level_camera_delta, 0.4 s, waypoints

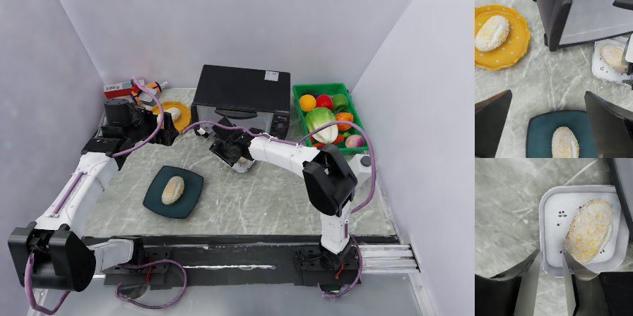R -13 774 469, -32 84 44, 56 -21 80, 26. L -222 628 485, 37 48 79, 92 -11 -37, 88. Camera 855, 2 86 51, 100 -2 0

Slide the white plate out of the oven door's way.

R485541504500499500501
